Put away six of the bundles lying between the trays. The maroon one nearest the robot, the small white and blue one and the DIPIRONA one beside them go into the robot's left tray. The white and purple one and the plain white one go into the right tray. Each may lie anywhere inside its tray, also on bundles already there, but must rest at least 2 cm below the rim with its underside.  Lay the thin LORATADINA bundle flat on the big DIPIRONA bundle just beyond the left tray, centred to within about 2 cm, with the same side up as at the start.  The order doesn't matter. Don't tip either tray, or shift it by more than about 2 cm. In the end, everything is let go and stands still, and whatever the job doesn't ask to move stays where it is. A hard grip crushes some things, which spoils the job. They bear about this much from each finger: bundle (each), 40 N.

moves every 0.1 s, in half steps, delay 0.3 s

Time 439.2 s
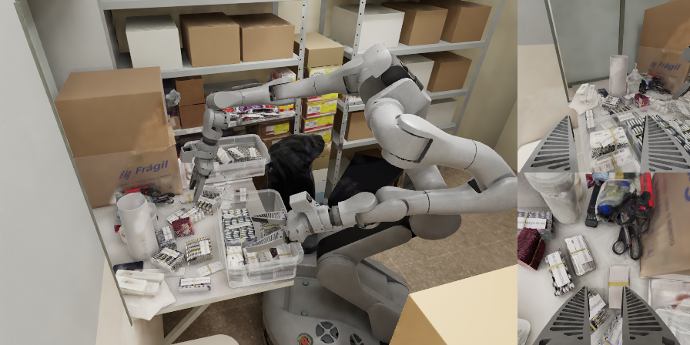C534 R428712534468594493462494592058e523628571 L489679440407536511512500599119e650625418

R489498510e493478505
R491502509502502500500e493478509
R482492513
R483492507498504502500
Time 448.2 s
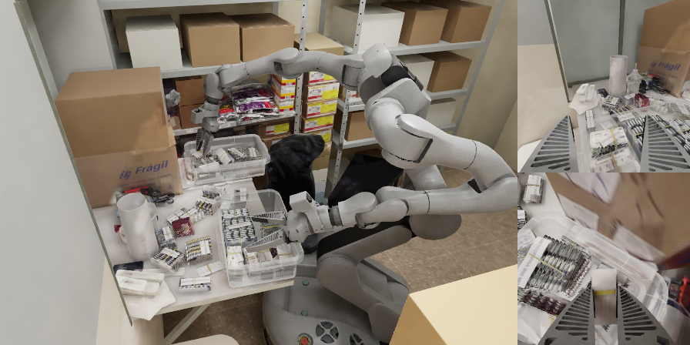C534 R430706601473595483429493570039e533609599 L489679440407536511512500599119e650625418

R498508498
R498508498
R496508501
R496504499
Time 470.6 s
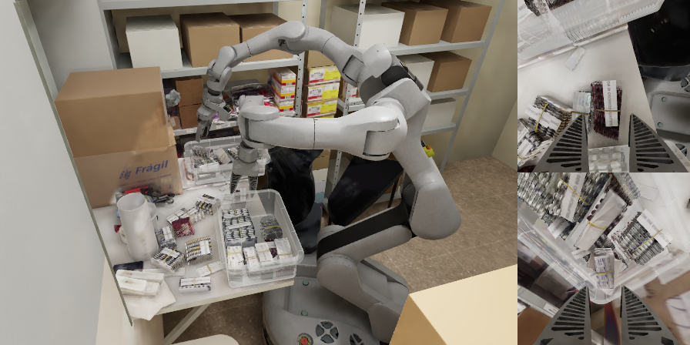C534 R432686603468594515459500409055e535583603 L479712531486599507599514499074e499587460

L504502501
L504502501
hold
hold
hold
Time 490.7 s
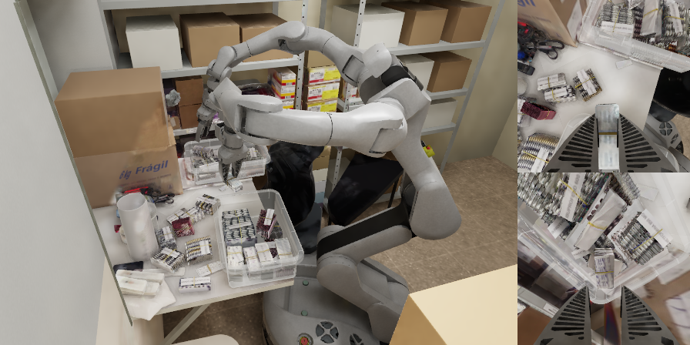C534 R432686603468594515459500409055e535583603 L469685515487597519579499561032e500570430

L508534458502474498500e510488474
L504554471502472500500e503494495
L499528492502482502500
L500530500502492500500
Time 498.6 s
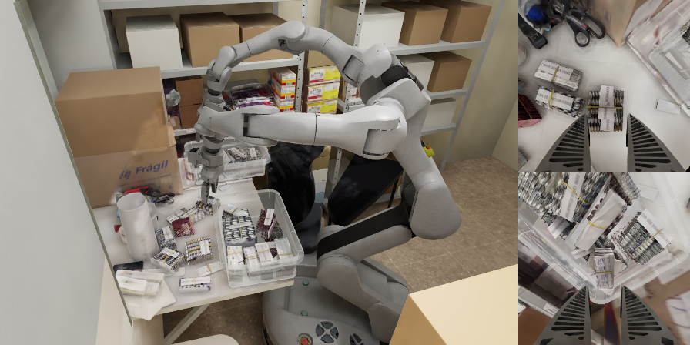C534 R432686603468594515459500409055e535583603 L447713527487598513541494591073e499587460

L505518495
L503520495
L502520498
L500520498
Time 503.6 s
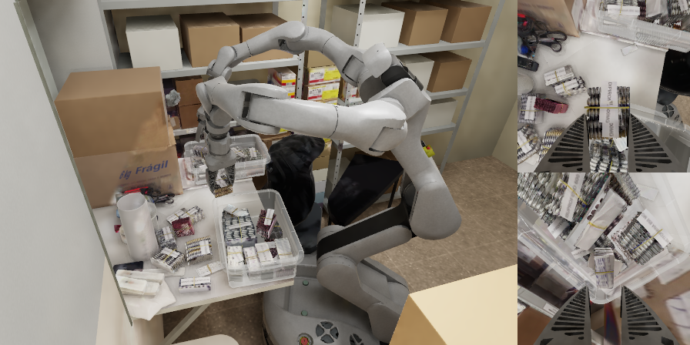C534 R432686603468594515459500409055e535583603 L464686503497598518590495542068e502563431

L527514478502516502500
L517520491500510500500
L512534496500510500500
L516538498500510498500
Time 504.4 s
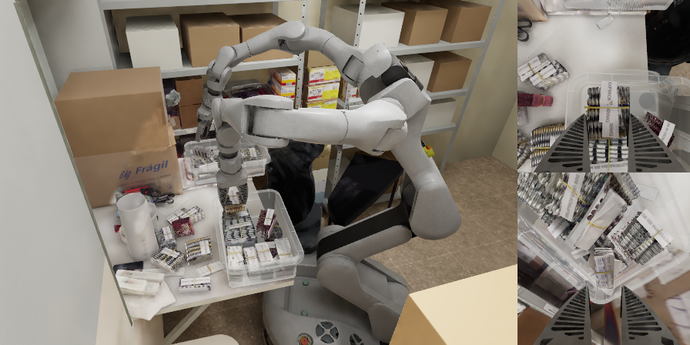C534 R432686603468594515459500409055e535583603 L474695494502598518597494523068e504564421

L503510504
L504510501
L504514499
L504514499
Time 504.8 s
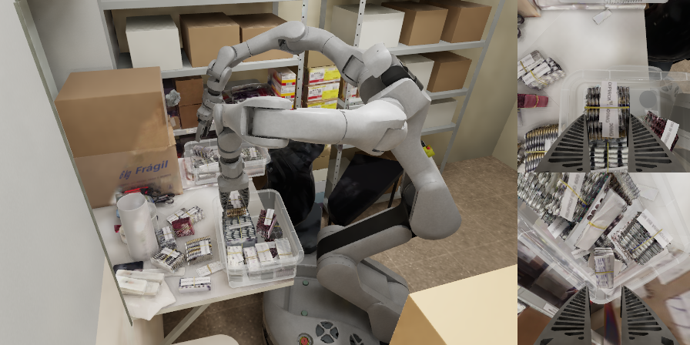C534 R432686603468594515459500409055e535583603 L475699494502598518597494522068e503565422

L502512500
L502510500
L500506500
hold
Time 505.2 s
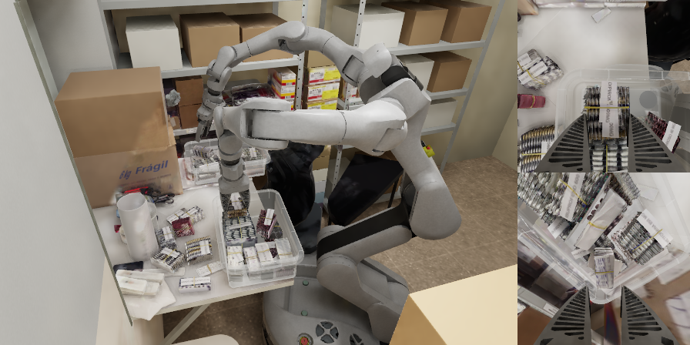C534 R432686603468594515459500409055e535583603 L476701494503598518597493522068e502566422

hold
hold
L500502500500502502519
L500502500500502502519
L502502500500500500512
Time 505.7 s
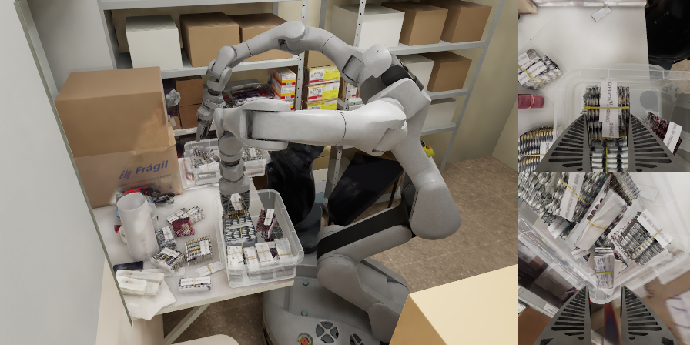C534 R432686603468594515459500409055e535583603 L476702494502598518597493522068e502567422

hold
hold
hold
hold
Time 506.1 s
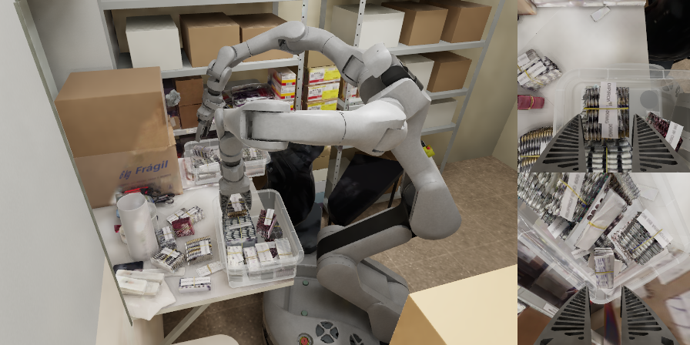C534 R432686603468594515459500409055e535583603 L476702494502598518598494521085e502567422

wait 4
L491474509502492500500
L483448519504482501500
L448434532505474505500
L425434541505470507500
L419458540507472507500
L424484532507476507500
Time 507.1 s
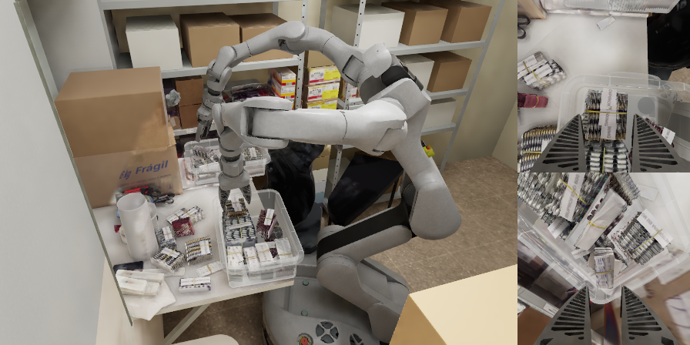C534 R432686603468594515459500409055e535583603 L474696497501598520595493530085e503565422

L430494531507478507500
L432506530505478507500
L431518526505478507500
L433524524507480507500
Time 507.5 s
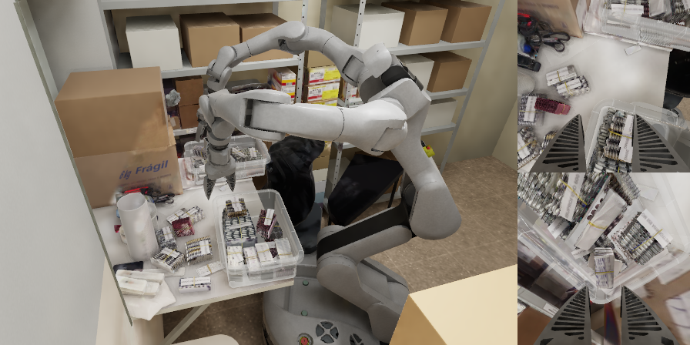C534 R432686603468594515459500409055e535583603 L459689504492597524588495548085e503564426

L460516514505488505500e491526505
L461520512505486505500e490530503
L447528514505480507500
L438534515505478507500
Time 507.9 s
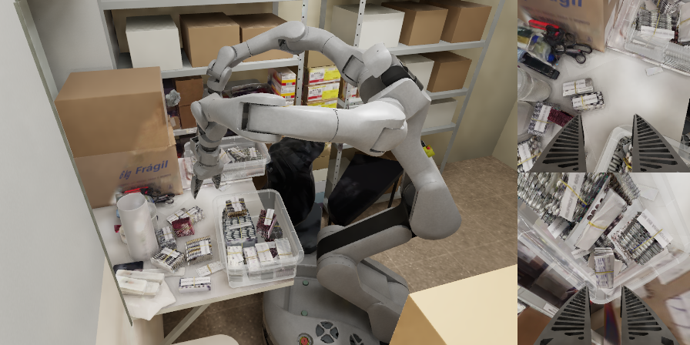C534 R432686603468594515459500409055e535583603 L446692509483595526580498560085e500568431

L462522514505488505500
L461522512503492504500
L447530512503492504500
L437536513503492504500e489544538
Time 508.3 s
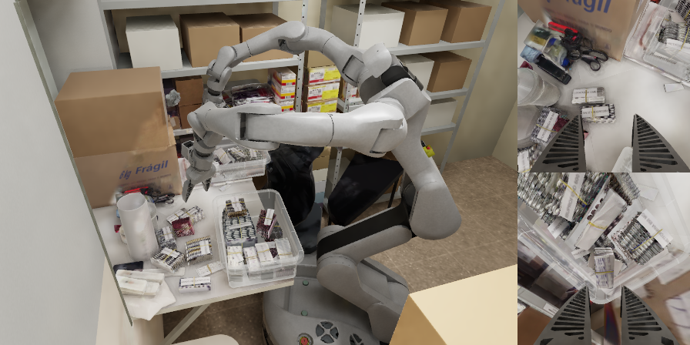C534 R432686603468594515459500409055e535583603 L436697511476593526572499569085e498574434

L463524510
L474528504
L468528503
L468530501
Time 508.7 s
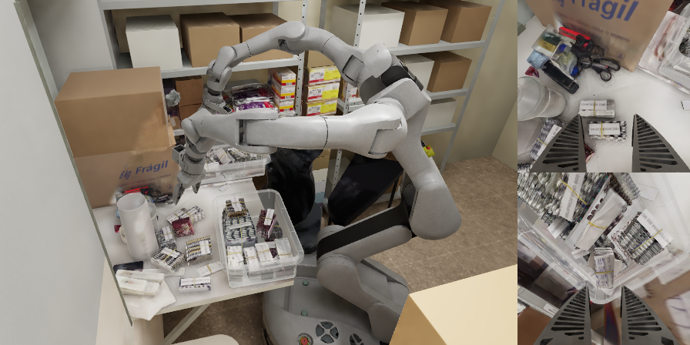C534 R432686603468594515459500409055e535583603 L425702513472592527568500574085e497580439

L476524502
L482518501
L488518500
L492518499
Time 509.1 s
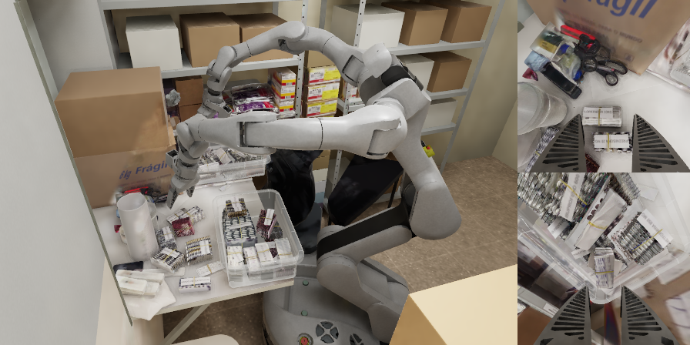C534 R432686603468594515459500409055e535583603 L419707513472592527568499574085e497584446

L494514501
L494510501
L494510499
L494510499
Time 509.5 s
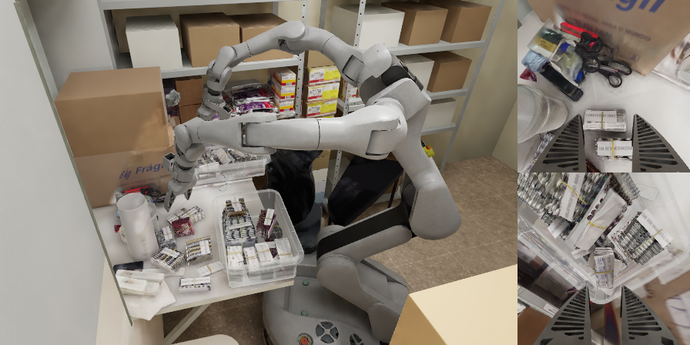C534 R432686603468594515459500409055e535583603 L416711513472592527568499574085e497587451

L492510501
L494508501
L496504501e500506498
hold
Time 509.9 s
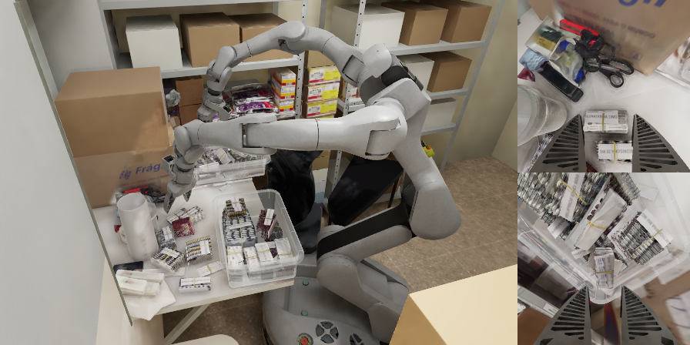C534 R432686603468594515459500409055e535583603 L416712513472592527568499574085e497589452

L502502498
hold
hold
hold
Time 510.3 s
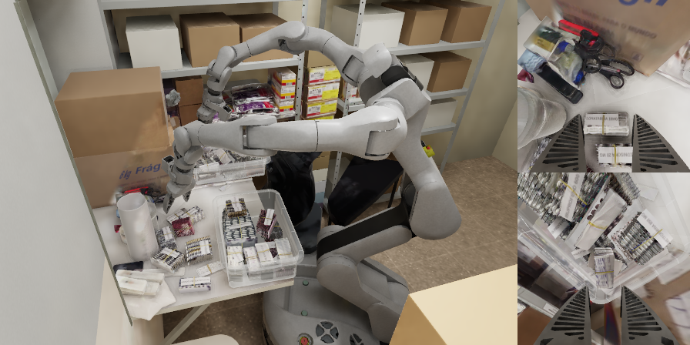C534 R432686603468594515459500409055e535583603 L415713514472592527568499574085e497590453

L500508498500500500526
L500516500500500500526
L500520500500500502514
L500520502
L502522500
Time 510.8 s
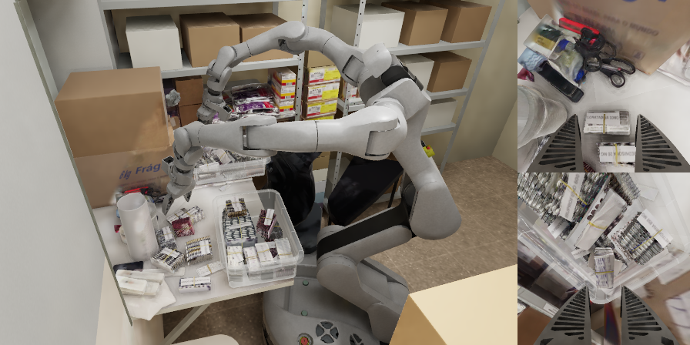C534 R432686603468594515459500409055e535583603 L415714513472592526568500574102e497591453

L500522500
L498522500
L500522502
L500520502
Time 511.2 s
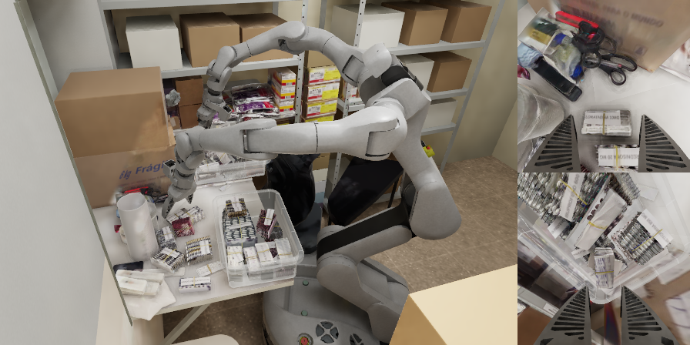C534 R432686603468594515459500409055e535583603 L415718513471592526568500574109e497593453

L500518500
L500514500
L500508502
L498508502
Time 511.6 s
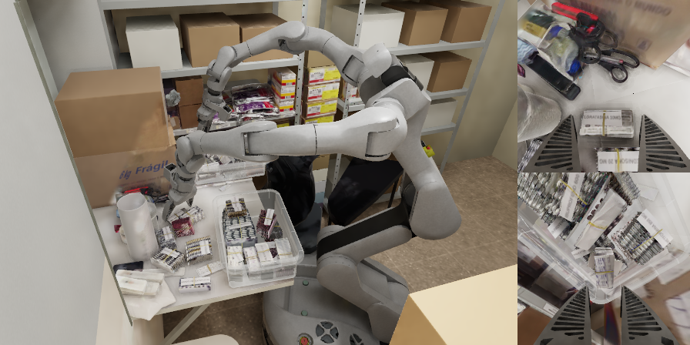C534 R432686603468594515459500409055e535583603 L415722513471592526568500574109e497595454

L498510500
L500514500
L500512502
L498506502
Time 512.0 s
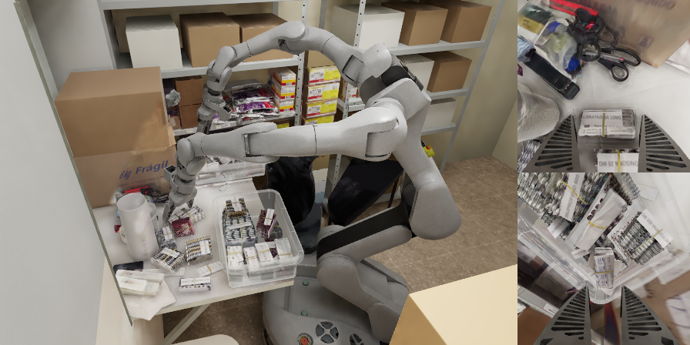C534 R432686603468594515459500409055e535583603 L415723513471592526568500574109e498597455

hold
hold
hold
hold
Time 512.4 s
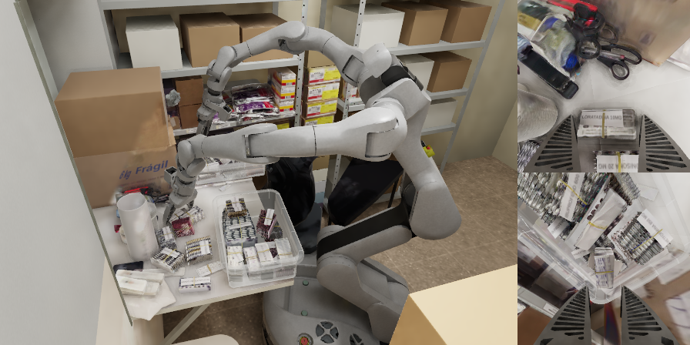C534 R432686603468594515459500409055e535583603 L415725513471592526568500574109e498598456

hold
L500500500500498500495
L500500500500498500495
L502500502502500498492
L503500504502500498492
L500500498500500500492
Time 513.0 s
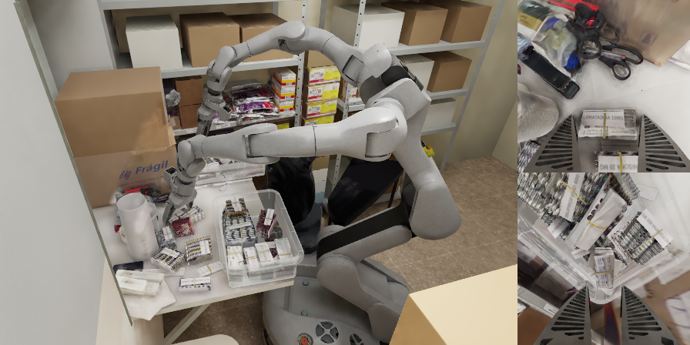C534 R432686603468594515459500409055e535583603 L415725513471592526568501574106e498598456

L502502498498500500492
L500500500500500500492
L500500500500500500492
L500500500500500500495
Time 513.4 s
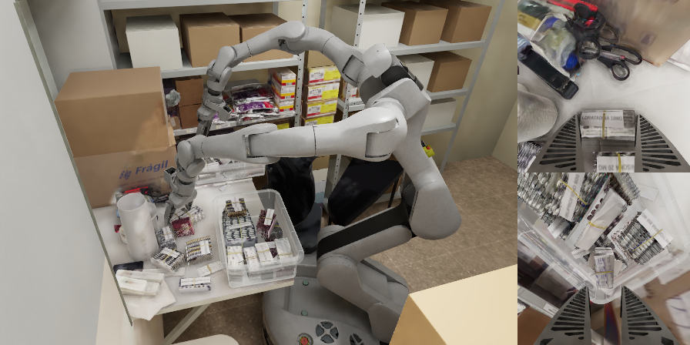C534 R432686603468594515459500409055e535583603 L415725513471592526567500574093e498598456

L500500500500500500495
L500500500500500500506
hold
hold
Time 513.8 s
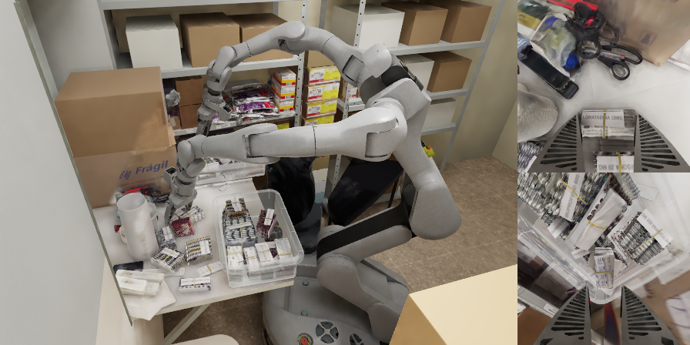C534 R432686603468594515459500409055e535583603 L415725513471592526568500574092e498598456

hold
L497474507500490500500
L492446515500480500500
L502416498500472500500
L512400474500466500500
L523410436500464500500
L530426419500464502500e498488367
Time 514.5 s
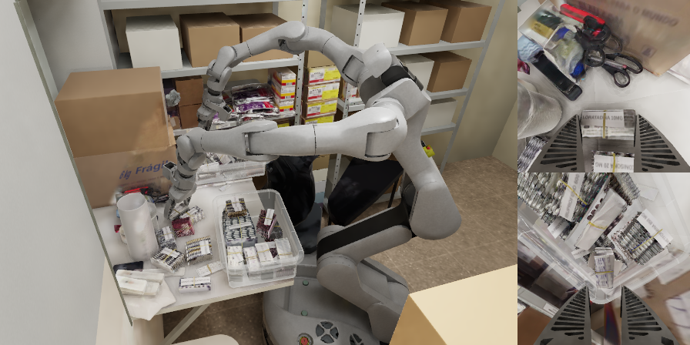C534 R432686603468594515459500409055e535583603 L415718515469592524559499580092e498595453

L530460419498468502500e507502386
L535492422500472498500
L536500430500474498500
L522496454500482500500
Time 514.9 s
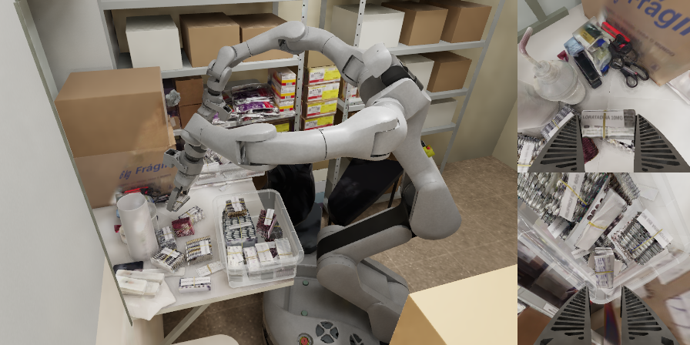C534 R432686603468594515459500409055e535583603 L420701504464592515538500593092e496588432

L524504456502484500500e511482464
L530508445502478500500e514480457
L525500440500474502500
L518500459500482502500
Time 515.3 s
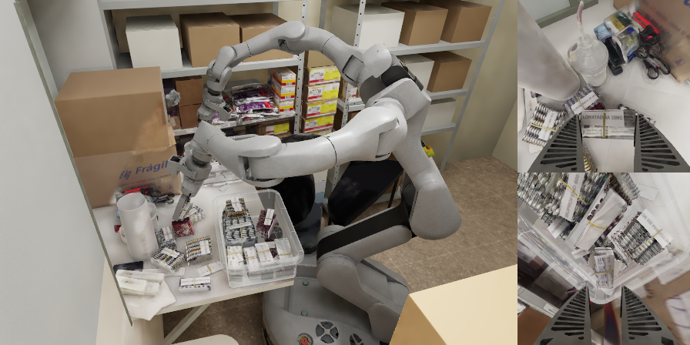C534 R432686603468594515459500409055e535583603 L427702491463592508523500597092e498589419

L526512456500482500500
L534520444500478500500e513476476
L530512441502476502500
L513500466502484502500
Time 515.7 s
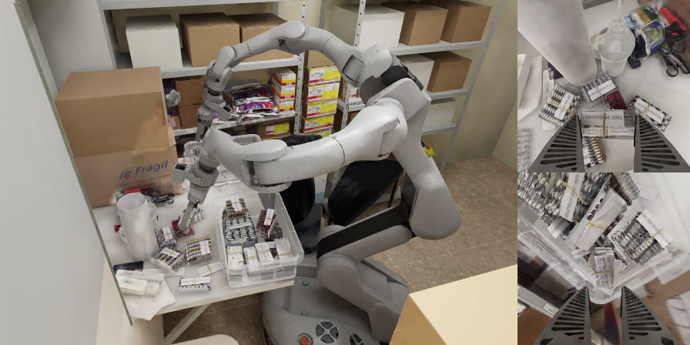C534 R432686603468594515459500409055e535583603 L432703481461592503509500600092e501587412

L516514469500490500500e505480495
L516522471e504482497
L511514480502496502500
L508512483
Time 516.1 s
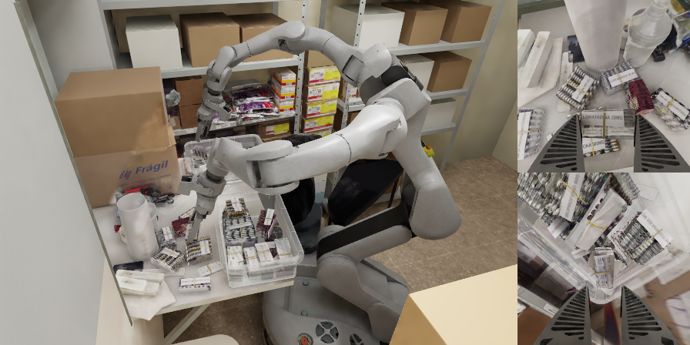C534 R432686603468594515459500409055e535583603 L438708471462592498496500600092e503585408

L508512485
L509514491e496480513
L505516493e493474523
L492498503
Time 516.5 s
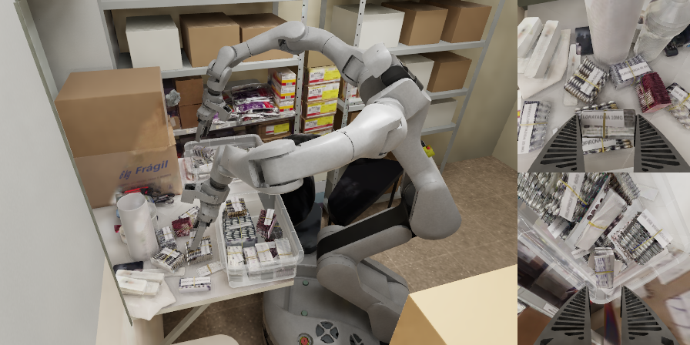C534 R432686603468594515459500409055e535583603 L441711467462592498493500600092e504583407

L496500503
L504508497
L504510497e493480523
L504512497e492476527
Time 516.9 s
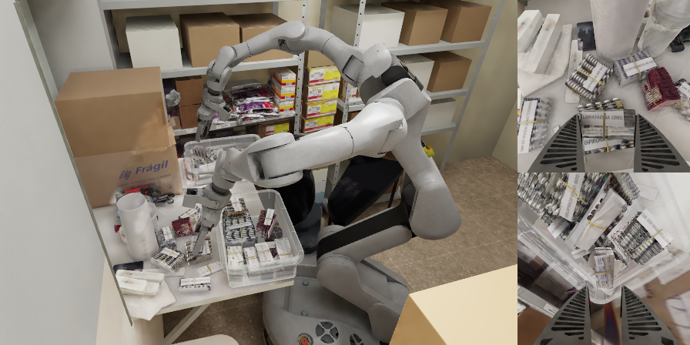C534 R432686603468594515459500409055e535583603 L442714465461592498493500600092e503580409

L491496505
L496498503
hold
hold
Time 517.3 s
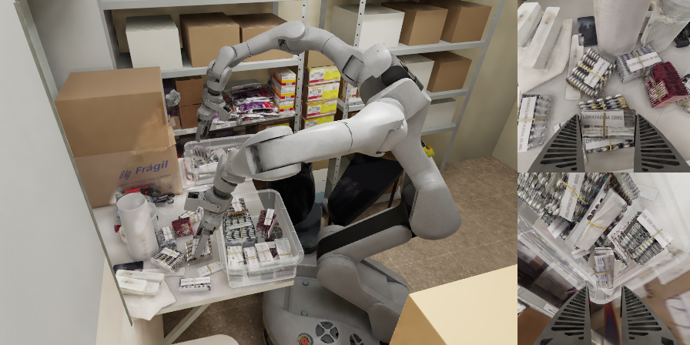C534 R432686603468594515459500409055e535583603 L443717464462592498493500600092e503578411

hold
L500500500500498500519
L500500500500498500519
L500500500500500500512
hold
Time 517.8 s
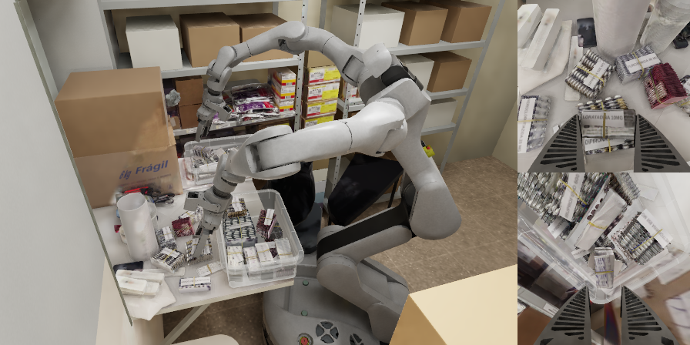C534 R432686603468594515459500409055e535583603 L442716464461592498493500600098e503578412

hold
hold
hold
L500470500
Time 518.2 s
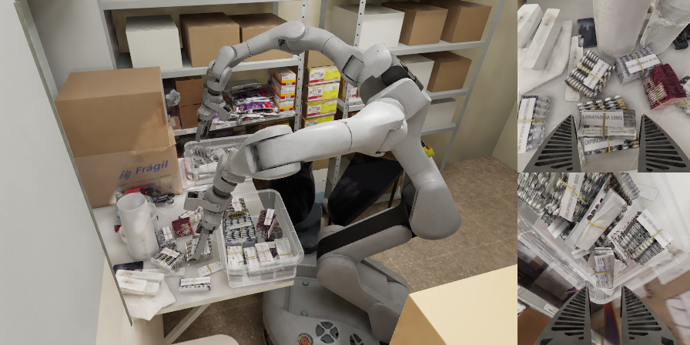C534 R432686603468594515459500409055e535583603 L442716464461592498493500600109e503577411

L500442500
L496424503
L496420503e521440495
L496420503e522438499
L491416505
L494420503
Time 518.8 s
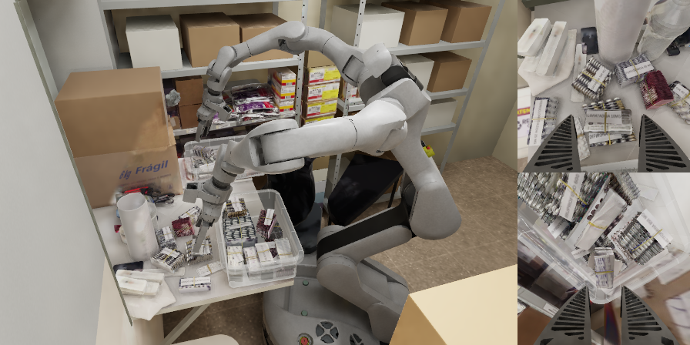C534 R432686603468594515459500409055e535583603 L443706464462593497493500600109e505571409

L496420503
L496450503e516466502
L494480503e507480507
L496494503
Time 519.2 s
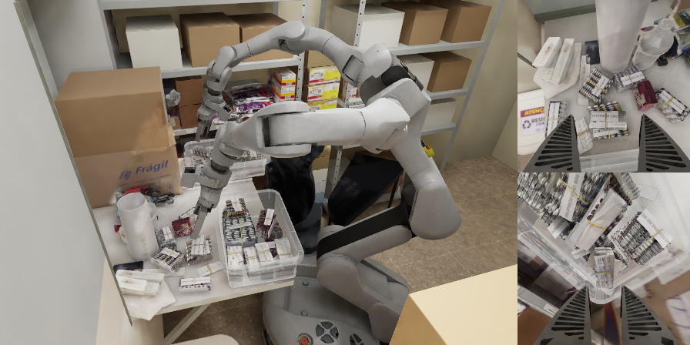C534 R432686603468594515459500409055e535583603 L443691464462592497493500600109e510562408

L498498502
hold
hold
hold
